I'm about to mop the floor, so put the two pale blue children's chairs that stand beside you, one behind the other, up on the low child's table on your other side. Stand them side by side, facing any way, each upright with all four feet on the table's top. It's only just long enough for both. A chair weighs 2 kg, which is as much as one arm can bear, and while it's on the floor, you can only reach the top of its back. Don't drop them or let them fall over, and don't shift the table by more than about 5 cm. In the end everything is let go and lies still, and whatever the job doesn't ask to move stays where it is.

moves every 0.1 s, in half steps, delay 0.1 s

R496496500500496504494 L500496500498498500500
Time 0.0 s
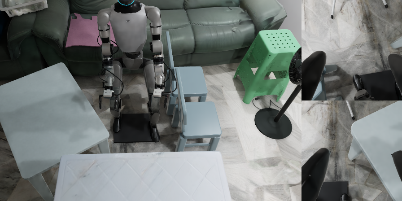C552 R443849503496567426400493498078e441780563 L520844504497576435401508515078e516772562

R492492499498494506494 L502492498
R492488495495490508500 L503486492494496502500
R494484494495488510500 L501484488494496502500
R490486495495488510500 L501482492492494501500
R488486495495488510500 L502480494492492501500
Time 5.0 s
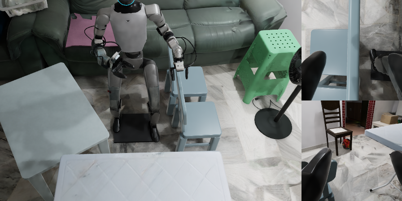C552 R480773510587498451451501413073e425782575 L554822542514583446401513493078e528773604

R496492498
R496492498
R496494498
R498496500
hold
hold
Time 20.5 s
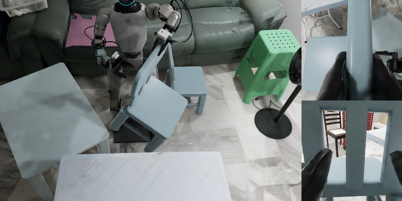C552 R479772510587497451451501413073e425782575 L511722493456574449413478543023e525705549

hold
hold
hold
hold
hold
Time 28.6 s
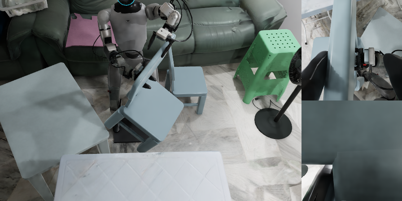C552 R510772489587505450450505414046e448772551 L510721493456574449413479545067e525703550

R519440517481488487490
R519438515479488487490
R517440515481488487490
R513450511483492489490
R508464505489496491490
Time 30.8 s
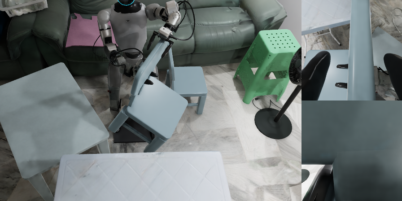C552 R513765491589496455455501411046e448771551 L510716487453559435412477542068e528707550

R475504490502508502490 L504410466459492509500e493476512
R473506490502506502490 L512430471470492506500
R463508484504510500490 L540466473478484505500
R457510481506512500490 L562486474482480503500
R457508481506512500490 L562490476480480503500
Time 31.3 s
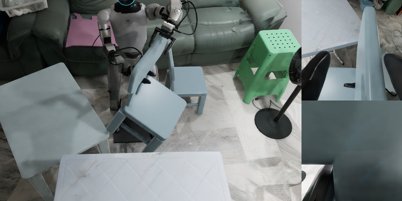C552 R509763489588494453453499412046e446771551 L514706481457544421410479538068e529706551

R453500477504516500490 L555496482482482503500
R448492475504520500490 L557508486484482505500
R450490475504518500490 L549506489484486505500
R448486473504520500490 L547506491484486505500
R446484470504524500490 L549510491484486505500
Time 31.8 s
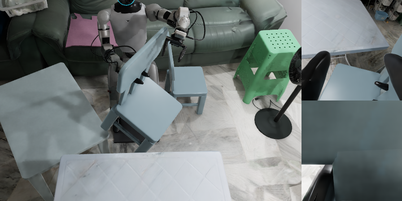C552 R500759485583494444444500417046e443772551 L528714477470539413405479523068e537715552

R450484473504524500490 L547510493486486505500
R446480472500526500490 L546508495486486507500
R442476470500526500490 L548514495486484507500
R442478470500526500490 L552516495486482507500
R438478470502528502490 L550514495486484507500
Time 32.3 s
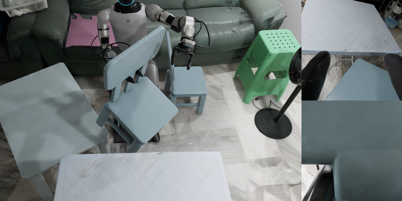C552 R491753480573492432432501427046e441772551 L540726475481537409403476511068e543725554

R436474472500530502490 L552516495486482507500
R434470474498530502490 L556522496486480507500
R433468476496532502490 L552524497486480505500
R431468478496532504490 L548524497486482505500
R429470477498532506490 L546526497488482507500
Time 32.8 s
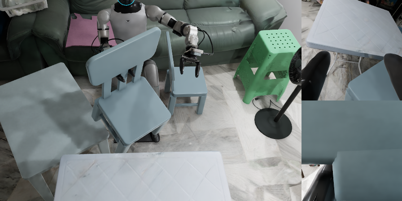C552 R479747475558490419419504442046e440771550 L553739475493535407404473496068e546734557

R425476481497532508490 L544528499488482507500
R421480483497534508490 L546534503490480507500
R421482485498534506490 L546538505490480507500
R417484487498536506490 L538536508491482507500
R414484490499536508490 L531538510494482506500
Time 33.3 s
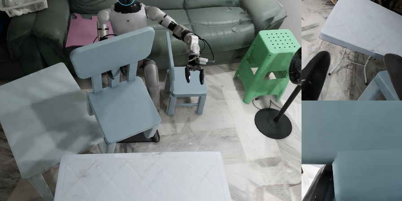C552 R467741473541489410409505458046e439771549 L562754476505535407407468483068e547743561

R414484494497534510490 L529540512496482506500
R410486496499534510490 L515540517496486506500
R408488498497536510490 L508540525498488506500
R406490502497536508490 L500538526500490506500
R406490504497536510490 L488530527499492508500
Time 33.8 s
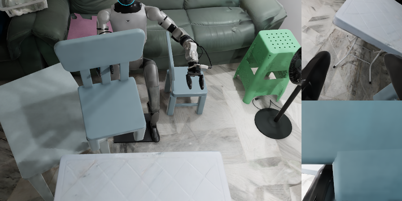C552 R452738473523490403403505477046e438770549 L566772482514542410411465470068e547752566

R403490508497536510490 L480530531501492508500
R401492508497538510490 L474530534504494506500
R397492511497538510490 L468524534504496506500
R397494513499538510490 L465522538506498506500
R399494515499538512490 L461520538506500506500
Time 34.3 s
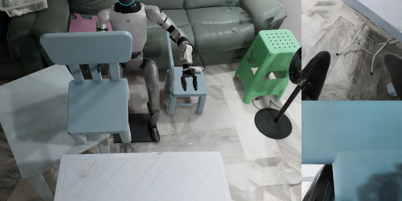C552 R437737475503491400400505497046e435771549 L561786492515551416415463462068e546759574

R399496517499538512490 L459518541506502504500
R399498519499538512490 L457520543508504505500
R396498521501538512490 L457518545508504505500
R396498523503538512490 L457516545508504505500
R396498525503538512490 L457518549508506505500
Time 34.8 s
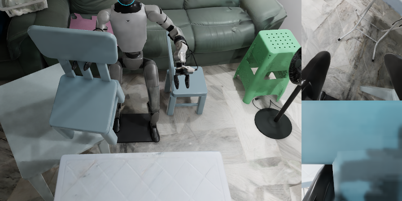C552 R420736478483490402402505517046e432771550 L552795503512561422417463459068e544764584

R396500527505538512490 L457516549508506505500
R396500529505538512490 L460516554506508502500e487512547
R396500531505538512490 L462516558506508502500
R395500535505538512490 L470516558506508498500
R395498539505538512490 L482512561504508494500
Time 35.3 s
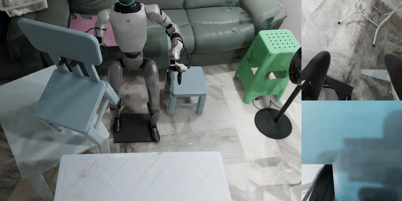C552 R404736483465491407406506535046e429771551 L543803516505569427417463459068e541767593

R395496541507538514490 L488514565504510494500
R397494543507536514490 L490512565502510494500
R399492548507534514490 L498506562501510492500
R398492554505534514490 L506504565499512492500
R402490554507534514490 L510502563499512490500
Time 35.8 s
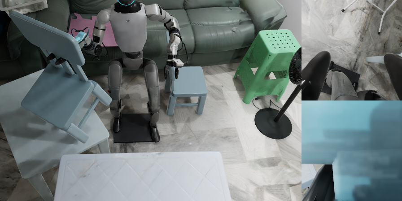C552 R387737490447492415415507552046e425770552 L539809532502574433414468461068e539764606

R406488558505532516490 L516500563501512488500
R408482564505530518490 L516498565501514488500
R409476568503528520490 L518498567503514488500
R413468571501526520490 L518498569503514488500
R417462573501524522490 L518498567505514488500
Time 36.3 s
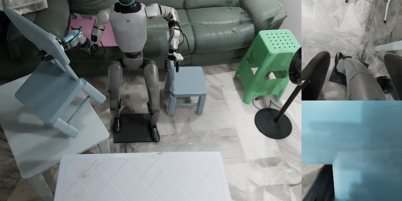C552 R370741501433497425425507566046e419771556 L542813551500578437409474468068e538755618

R419460575500522524490 L517500571507516488500
R421458577500520524490 L513500573509516489500
R423458581500520524490 L513504577513514489500
R429450580498518526490 L511504577513514489500
R431444580498516528490 L511506579515514491500
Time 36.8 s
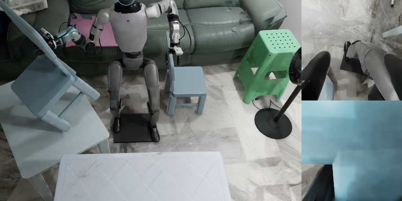C552 R356744514426500433433508574046e414771562 L544815568499583444405482474068e535746626

R433438582498516532490 L507506583517514491500
R432432584498514534490 L505508584521514491500
R434424586498514538490 L503508584521512489500
R434416588497514540490 L500508586523512489500
R434422590500516538490 L498508588523512491500
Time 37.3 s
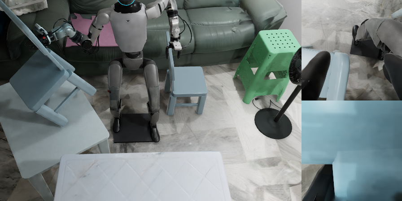C552 R345747527423502437437511577046e410772569 L545817585500590456402491480068e533739630

R436424586502512536490 L496510590525510492500
R443426578504508536490 L496510592525510492500e479480515
R447428575506506534490 L496510594525508492500e477482513
R449430571506508532490 L496510596527508492500
R449430569508508531490 L496508598527508492500
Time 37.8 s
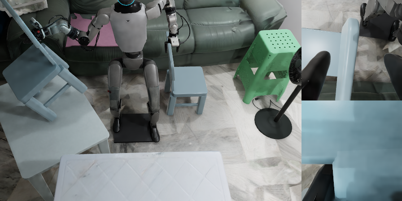C552 R333748542419496442442512580046e407771576 L544820603504596471401499486068e529735632

R452432563508506529490 L494508596527508492500
R452442559510506525490 L494506598527506490500
R452448555513506521490 L492506598529506490500
R459450545513502519490 L492504588525506492500
R464448536513502521490 L493502580522504493500
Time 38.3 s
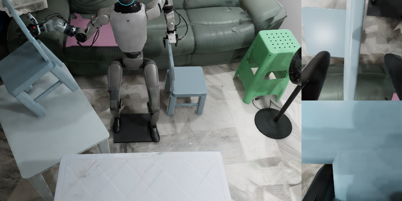C552 R324748553417490446445511583046e404768580 L543823619509599487401507491068e526734633

R466450532513504519490 L493500570520504495500
R468450526515502519490 L494498564518502495500
R473452520517502515490 L494496556516502497500
R479450517517502515490 L495496544512502497500
R479452515517502513490 L496494532508502499500
